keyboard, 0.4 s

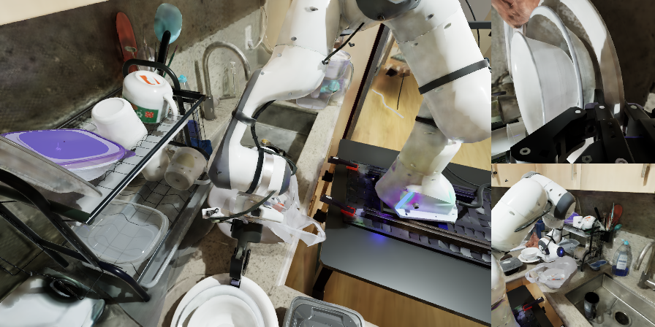R -25 611 212, -21 54 -81, 15 84 52, 12. Camera 797, 0 69 73, 100 0 0

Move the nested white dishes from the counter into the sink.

> a3 r20 s3 k1 j1 x12
